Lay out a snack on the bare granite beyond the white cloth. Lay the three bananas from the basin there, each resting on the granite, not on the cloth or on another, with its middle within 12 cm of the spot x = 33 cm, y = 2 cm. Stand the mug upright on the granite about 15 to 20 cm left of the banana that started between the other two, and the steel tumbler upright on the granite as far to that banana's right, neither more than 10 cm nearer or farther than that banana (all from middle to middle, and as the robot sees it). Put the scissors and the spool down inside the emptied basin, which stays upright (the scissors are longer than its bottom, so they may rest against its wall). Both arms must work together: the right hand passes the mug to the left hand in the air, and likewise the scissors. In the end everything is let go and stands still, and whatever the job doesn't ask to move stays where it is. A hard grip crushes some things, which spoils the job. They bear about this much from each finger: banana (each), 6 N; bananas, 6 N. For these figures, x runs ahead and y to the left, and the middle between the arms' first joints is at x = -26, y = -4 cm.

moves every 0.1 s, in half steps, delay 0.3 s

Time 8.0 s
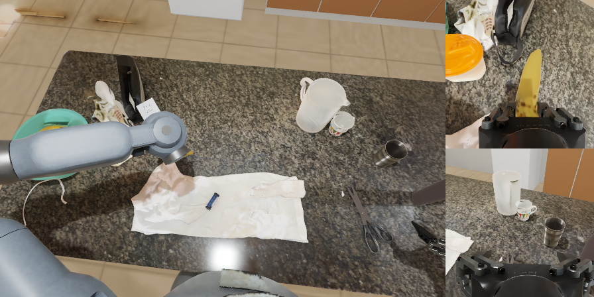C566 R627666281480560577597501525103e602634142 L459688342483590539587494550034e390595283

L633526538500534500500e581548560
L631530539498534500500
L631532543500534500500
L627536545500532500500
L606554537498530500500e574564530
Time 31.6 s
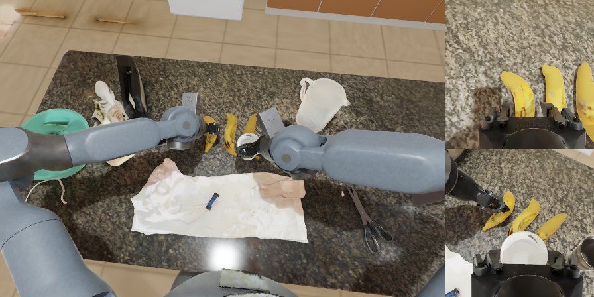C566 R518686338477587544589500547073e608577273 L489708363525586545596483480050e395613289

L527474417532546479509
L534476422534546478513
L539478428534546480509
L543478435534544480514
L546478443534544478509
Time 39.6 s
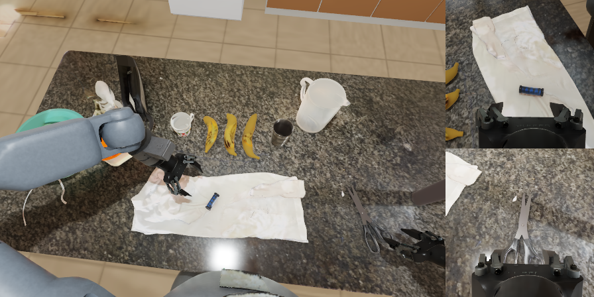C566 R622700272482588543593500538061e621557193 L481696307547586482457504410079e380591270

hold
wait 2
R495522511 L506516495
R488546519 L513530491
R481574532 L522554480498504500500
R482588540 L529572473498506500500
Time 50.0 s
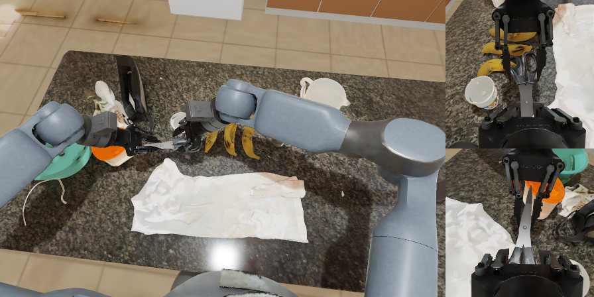C566 R461688338440580500478483596050e586610295 L452689337557580519511516402021e367608244

R610470476494520505511 L417480497498480498490
R625482463495522507508 L395476499498472498490
R634492458493522507512 L374480509496466500490
R632496454493520507509 L373482513496466498490
R632498456493522507513 L367484518496466498490
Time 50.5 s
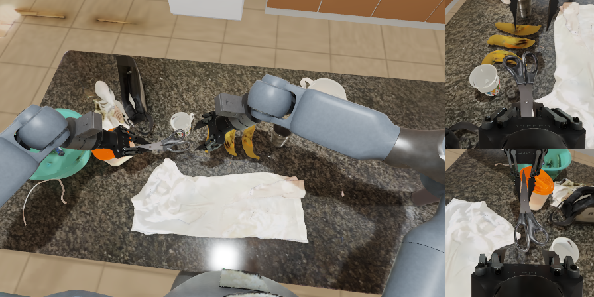C566 R481678337438578506490485598063e604606284 L440687335555580522520513403021e365611236

R632498456493522507509 L363486516496464498490
R630498456493522507512 L363484516496464500490
R632496456493522507508 L363486514496464500490
R635496460493522507512e556520359 L365486514496466498490
R635496462493522507509e542522361 L363486512496466498490
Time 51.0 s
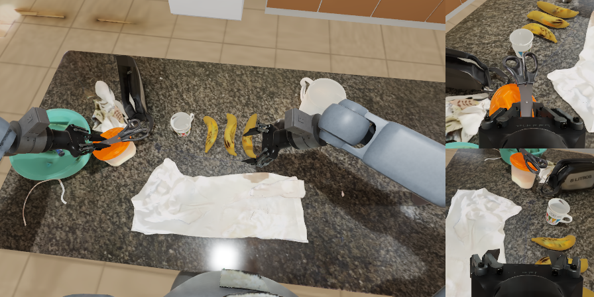C566 R516676328436575515512490599080e631608256 L408683338547581534548509413021e364618223

R631498464493522507515 L363486512496464500490
R629496466495522507511 L365486512494464499490
R602498475494518505507 L384498510496470498490
R577502482494514503500 L403508510498474500490
R537502490498506502500 L426544504496474500490
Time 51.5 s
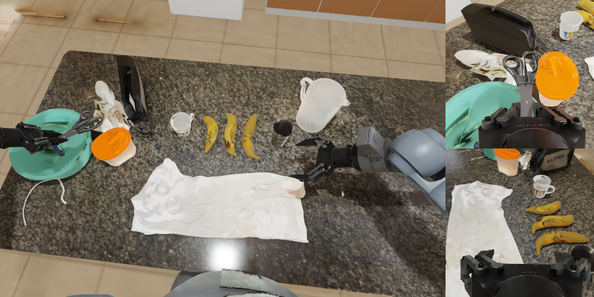C566 R550675318435572524531497595098e642611223 L376680341536583542572504430021e365619220

R516504496 L440576502494474499490
R502504496 L459606496492472499490
R502504496 L472618497494470501490
R502504498 L489602493494480501490
R502504498 L499576494496490500490e500482518
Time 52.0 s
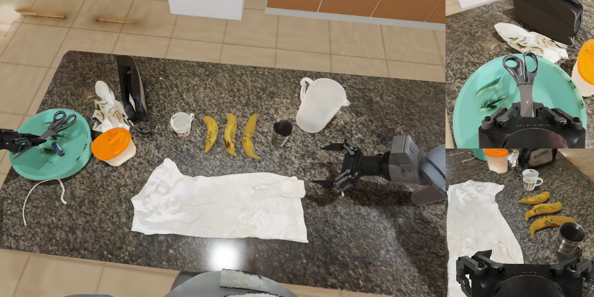C566 R563674316435571527538499592103e643611210 L356690343526584547586502450021e364618222

L500544500
L497536494
L496516498500500500520
L498506498498500500520
L498500500500500500517
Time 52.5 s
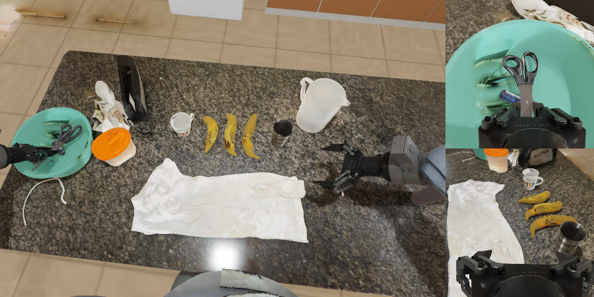C566 R563674315435571527538500592103e643611210 L354710343520585548592500462021e364615225

L498500500500500500506
hold
hold
hold
hold
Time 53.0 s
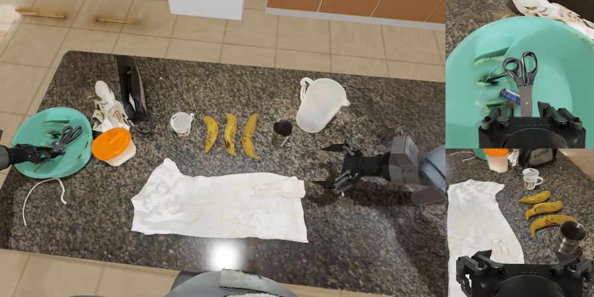C566 R563675315435571527538500592103e643611210 L353711343520586548592500462039e364615225

L495482488
L492462479
L487444473502498500515
L489436473502500500515
L489436473502500500529
L489436473502500500521
L489438471502500500532
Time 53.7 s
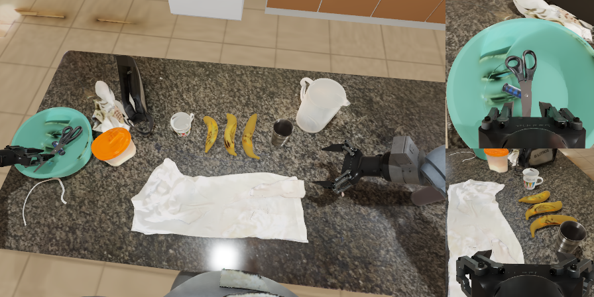C566 R563675315435571527538500592103e643611210 L351704338519586547592500461047e365617219

L489440471502500500522
L489450475500500500527e503488476
L490456479500498500517e502482480
L494476485500498500510
L497492492
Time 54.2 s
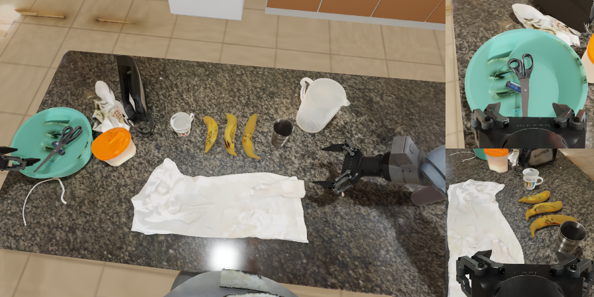C566 R563675315435571527538500592103e643611210 L348688330519586548592501461090e366620210

hold
hold
hold
hold
hold
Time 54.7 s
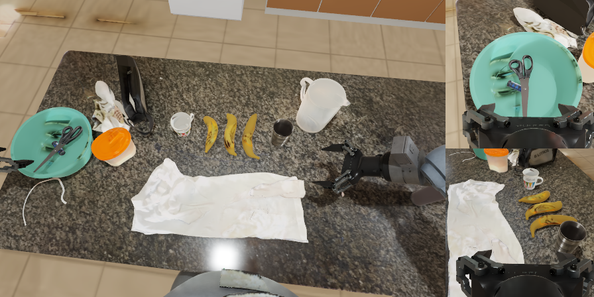C566 R563675315435571527538500592103e643611210 L347684328519586548592501462103e366618208

hold
hold
hold
hold
hold
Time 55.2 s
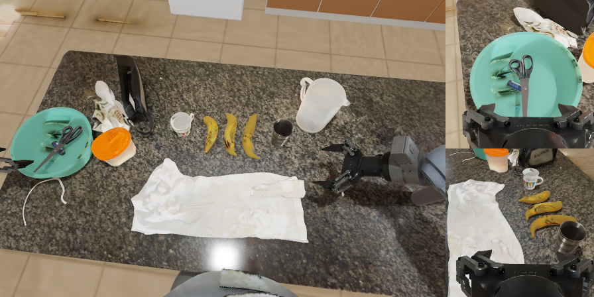C566 R563675315435571527538500592103e643611210 L347684328519586548592501462103e366618208

hold
hold
hold
hold
hold
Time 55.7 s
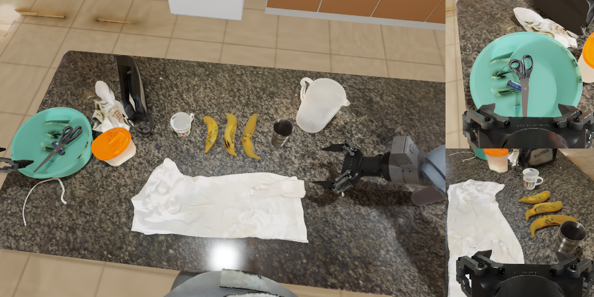C566 R563675315435571527538500592103e643611210 L347684328519586548592501462103e366618207

done
